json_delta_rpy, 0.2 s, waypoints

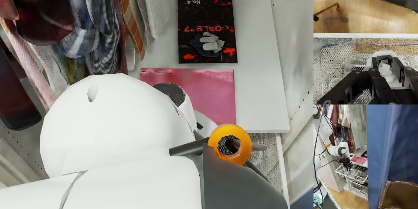R 368 85 -3, -11 -18 -98, -31 94 -14, 30. Camera 149 61 869, 41 15 -90, 31 -95 -2

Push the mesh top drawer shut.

{"arm": {"position": {"x": -67.2, "y": -16.6, "z": -1.6}, "rotation": {"roll": -4.2, "pitch": -4.4, "yaw": 1.2}}}
